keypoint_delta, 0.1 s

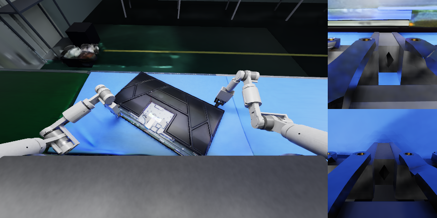R 459 820 525, 0 100 2, 87 1 -50, 0. L -381 822 421, -9 100 3, 83 9 -55, 0. Base. Camera 841, 0 86 51, 100 0 0

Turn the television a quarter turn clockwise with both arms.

R500500499500500499500500499 L503500506500500502500500502 B500500500
